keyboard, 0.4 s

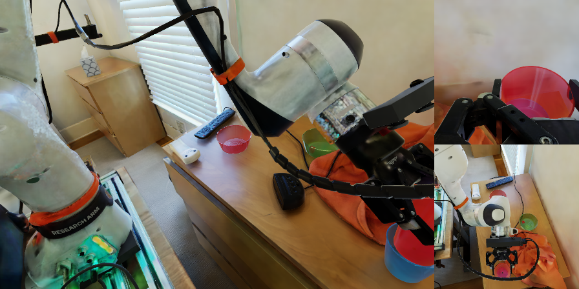R 269 306 161, 44 49 -75, -86 -1 -51, 77. Camera 464, -9 61 79, 99 15 0

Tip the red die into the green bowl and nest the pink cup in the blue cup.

> f18 x40
